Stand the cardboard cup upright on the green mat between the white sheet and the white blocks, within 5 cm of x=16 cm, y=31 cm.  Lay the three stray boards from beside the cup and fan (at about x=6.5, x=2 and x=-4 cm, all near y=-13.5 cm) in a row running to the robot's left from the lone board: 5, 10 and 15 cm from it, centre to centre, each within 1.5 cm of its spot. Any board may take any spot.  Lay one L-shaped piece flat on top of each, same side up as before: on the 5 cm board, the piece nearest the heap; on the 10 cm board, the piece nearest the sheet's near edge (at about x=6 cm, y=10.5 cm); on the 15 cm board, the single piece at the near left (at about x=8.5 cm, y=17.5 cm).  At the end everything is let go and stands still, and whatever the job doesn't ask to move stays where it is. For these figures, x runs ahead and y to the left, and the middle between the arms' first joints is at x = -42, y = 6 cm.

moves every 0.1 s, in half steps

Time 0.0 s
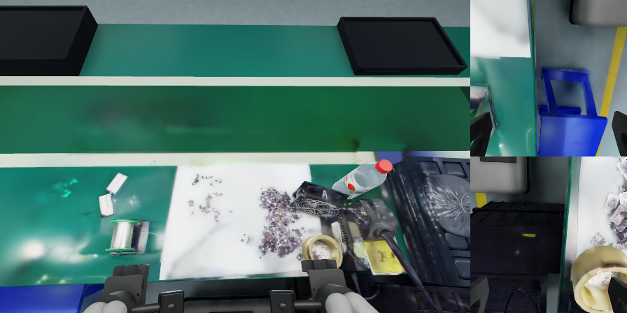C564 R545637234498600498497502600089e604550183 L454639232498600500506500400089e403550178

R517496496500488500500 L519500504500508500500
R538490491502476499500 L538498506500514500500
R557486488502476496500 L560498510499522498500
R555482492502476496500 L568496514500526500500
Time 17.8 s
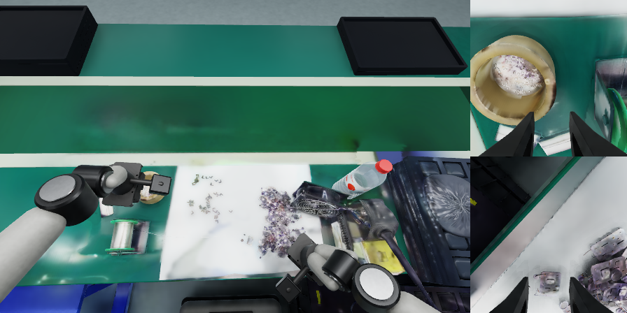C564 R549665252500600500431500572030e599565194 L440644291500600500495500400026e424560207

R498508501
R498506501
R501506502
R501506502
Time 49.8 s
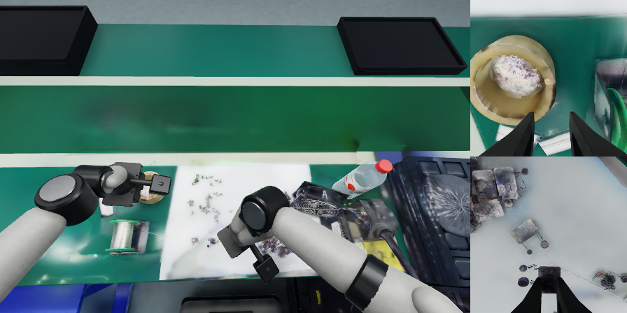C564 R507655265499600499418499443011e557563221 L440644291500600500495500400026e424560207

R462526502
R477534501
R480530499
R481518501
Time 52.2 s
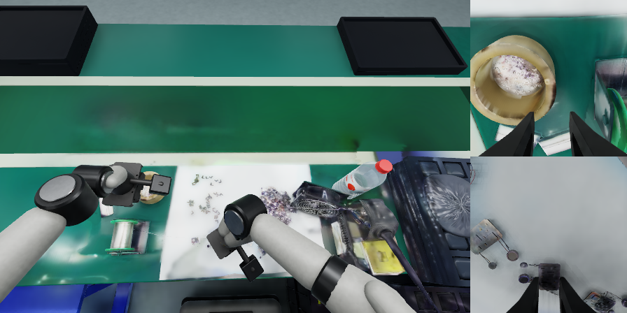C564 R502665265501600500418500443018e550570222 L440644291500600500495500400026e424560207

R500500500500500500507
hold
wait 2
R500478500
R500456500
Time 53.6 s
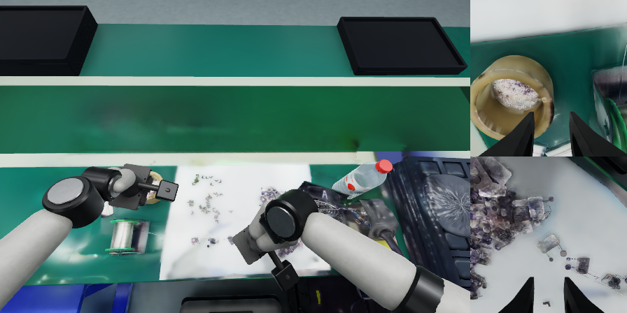C564 R517648262499600499417499444022e568555217 L444645289500600499483499401026e424560208

R562484484 L535510495500522500500
R581482483 L548514492500528500500
R563490493 L534510496502518499500
R555490489 L531510496502518499500
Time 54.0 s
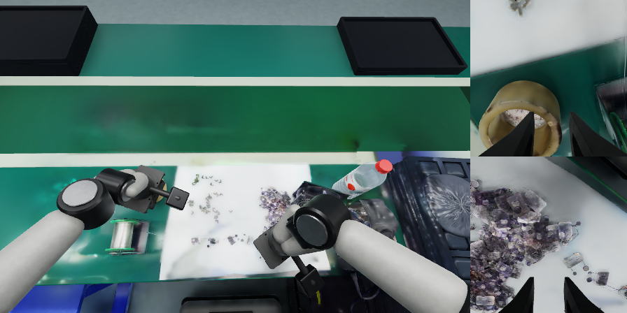C564 R528646260500600500417500445022e575552213 L451646289500600500471500404026e425560208

R560486481 L535510495500524500500
R580480482 L546514493500528500500
R564488490 L535512495500518500500
R556488486 L529514492500516500500
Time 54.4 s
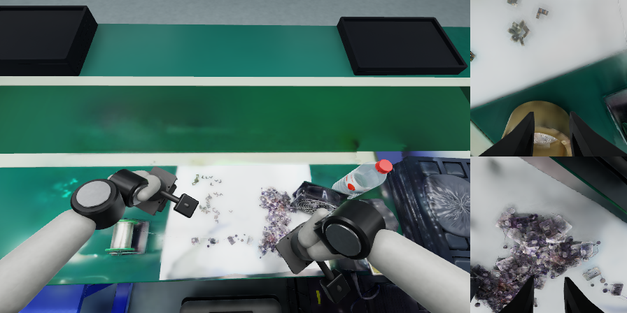C564 R539643258499600500417499444022e582549208 L457648288500600500456500410026e427561210

R559486479 L533514492500522500500
R580482479 L546516490499528498500
R561488487 L534512493499518498500
R553488485 L534516493500520500500
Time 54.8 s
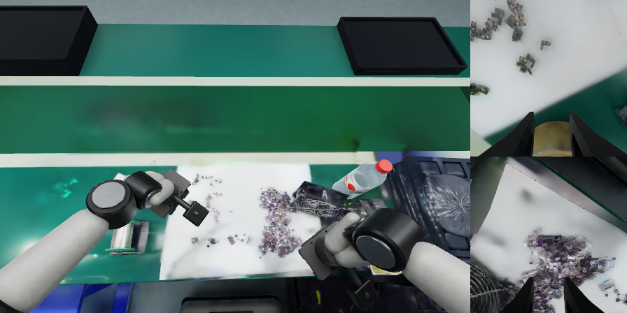C564 R550640255499600500417499444022e588546203 L465649287500600500442500418026e429563211

R551488482 L536518492500526500500
R556488483 L540518492499524498500
R536492490 L537524494499520498500
R510496493 L527528496500516500500
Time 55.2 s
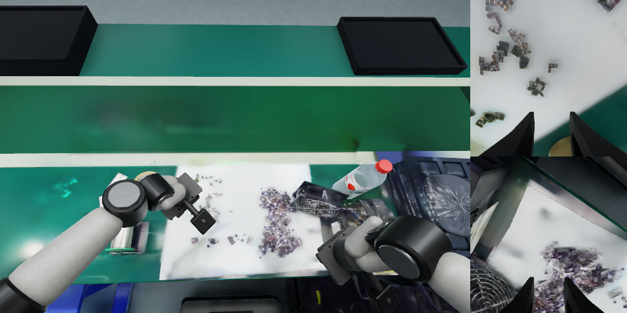C564 R558639254500600500417500444022e591545199 L471652286499600500430500428026e432564212

R499498496 L524528493500514500500
R501498494 L517524496501508497500
R501498494 L509522499
R501498494 L501522497
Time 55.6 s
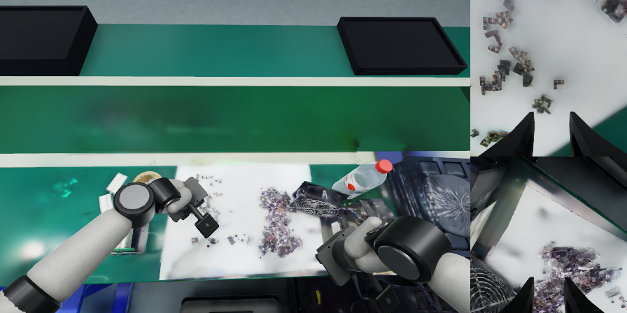C564 R558639254500600500417499444022e591544199 L473656285500600500427500432026e434567213

L503518498
L504516499
L503516501
L504516499
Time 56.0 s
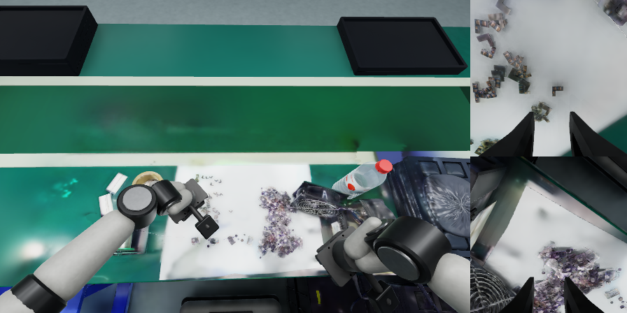C564 R558639253500600500417500443022e591544199 L473659285500600500427500432026e434568214

L506512501
L506508501
L504504502
hold
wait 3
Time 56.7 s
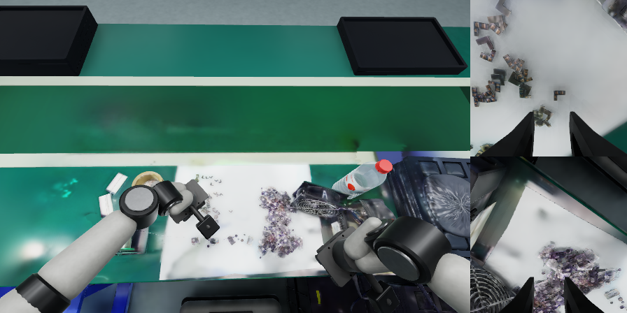C564 R558639253500600499418500443022e591544199 L473660285500600500427500432026e435569214

hold
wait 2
L499504498
L499510498
L499512496
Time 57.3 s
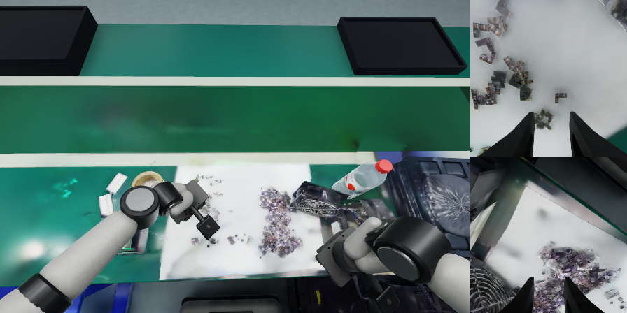C564 R558639253500600499418500443022e591544199 L473661285500600500427500432026e435570214

L499512496
L499510496
L499512496
L499512496
